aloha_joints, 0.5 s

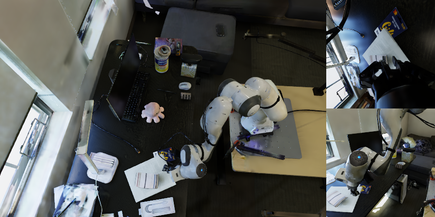R joints 14 41 25 -107 -82 143 26, 576 373 91, 53 -12 -84, -81 21 -55, 32. Camera 558 627 1514, 4 -44 -90, -100 -6 -1
[0.250, 0.709, 0.432, -1.872, -1.439, 2.493, 0.460, 0.36]

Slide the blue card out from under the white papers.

[0.038, 0.699, 0.538, -1.897, -1.061, 2.558, 0.329, 0.47]
